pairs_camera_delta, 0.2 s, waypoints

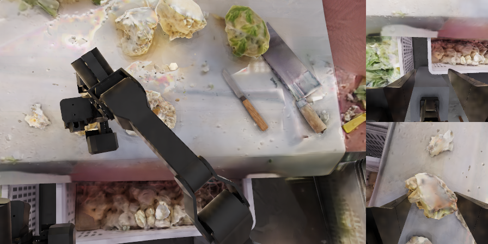R -227 -15 740, -58 15 80, -18 -98 6, 66. L -291 210 598, -15 -2 99, 99 -2 15, 56. Camera 779, 14 -24 -96

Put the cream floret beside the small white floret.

R: position x=+0 y=+1 z=+6 rotation rx=-0.1 ry=+0.2 rz=+0.2 grip=-4 | L: position x=+0 y=+0 z=+0 rotation rx=+0.0 ry=+0.0 rz=-0.1 grip=+1
